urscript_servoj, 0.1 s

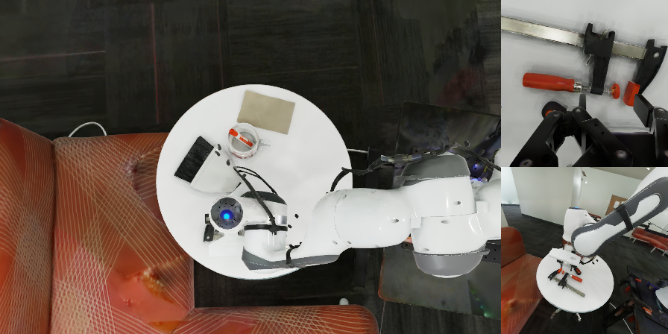R joints 20 42 -9 -101 10 143 82, 650 125 78, 1 -1 -100, 98 20 1, 62. Camera 578 179 1422, 3 -16 -99, -99 -15 -1
servoj([0.3503, 0.7273, -0.1657, -1.7647, 0.1720, 2.5001, 1.4339])
rq_move(76)

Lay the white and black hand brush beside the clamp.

servoj([0.2675, 0.6989, -0.1132, -1.7988, 0.1273, 2.5038, 1.1620])
rq_move(75)
